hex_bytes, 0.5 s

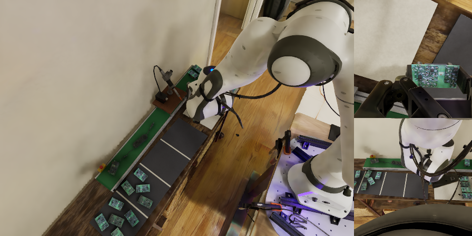R 107 910 548, -7 100 2, -23 0 -97, 61. Camera 993, 0 86 51, 100 0 0

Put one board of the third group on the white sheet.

8884FE7FA8357FAA51C1F
